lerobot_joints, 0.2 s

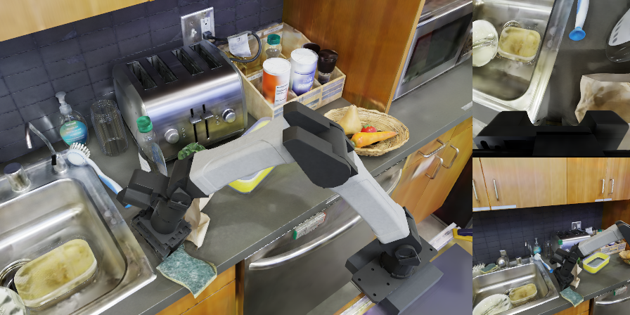R joints 49 130 96 -33 5 32, 312 375 16, 32 23 -92, 31 -94 -13, 34. Camera -169 530 799, 58 -41 -71, -58 -82 0
{"j1.pos": 49.4, "j2.pos": 130.5, "j3.pos": 96.3, "j4.pos": -33.1, "j5.pos": 5.4, "j6.pos": 31.6, "grip.pos": 47}

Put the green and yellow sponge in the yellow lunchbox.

{"j1.pos": 49.4, "j2.pos": 132.1, "j3.pos": 100.7, "j4.pos": -37.0, "j5.pos": 5.8, "j6.pos": 31.5, "grip.pos": 80}
